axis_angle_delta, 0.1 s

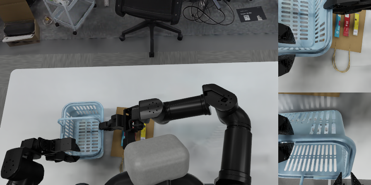R 319 220 144, -1 71 -70, -1 70 71, 14. L 196 313 182, 2 -42 -91, -100 -4 0, 20. Camera 23 32 1295, 38 1 -92, -2 -100 -1

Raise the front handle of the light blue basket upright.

right position: 0.0 0.0 0.0; rotation: -0.13 0.63 0.76 0.1; gripper: 0.0
left position: -0.1 -0.1 -0.3; rotation: -0.99 0.17 -0.03 0.1; gripper: 2.0
